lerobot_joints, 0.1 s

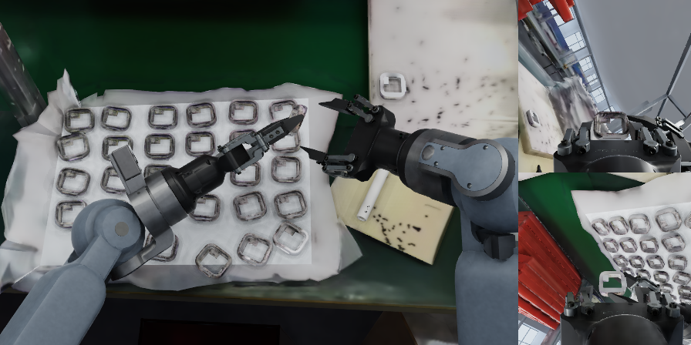R joints -20 72 21 84 153 24 75, 673 -96 226, 54 62 -58, -84 37 -39, 60. L joints 22 -73 9 -58 -90 22 32, 694 -67 203, 55 -82 15, -47 -16 87, 49. Camera 228 -42 989, 44 2 -90, 5 -100 0
{"right_j1.pos": -20.3, "right_j2.pos": 72.2, "right_j3.pos": 21.0, "right_j4.pos": 84.1, "right_j5.pos": 152.7, "right_j6.pos": 23.8, "right_j7.pos": 75.0, "right_grip.pos": 58, "left_j1.pos": 21.6, "left_j2.pos": -73.4, "left_j3.pos": 9.2, "left_j4.pos": -58.3, "left_j5.pos": -89.6, "left_j6.pos": 22.4, "left_j7.pos": 31.7, "left_grip.pos": 48}

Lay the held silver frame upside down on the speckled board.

{"right_j1.pos": -20.2, "right_j2.pos": 72.7, "right_j3.pos": 20.9, "right_j4.pos": 83.6, "right_j5.pos": 152.5, "right_j6.pos": 23.6, "right_j7.pos": 74.6, "right_grip.pos": 59, "left_j1.pos": 21.8, "left_j2.pos": -73.5, "left_j3.pos": 9.0, "left_j4.pos": -58.3, "left_j5.pos": -89.6, "left_j6.pos": 22.3, "left_j7.pos": 31.9, "left_grip.pos": 34}
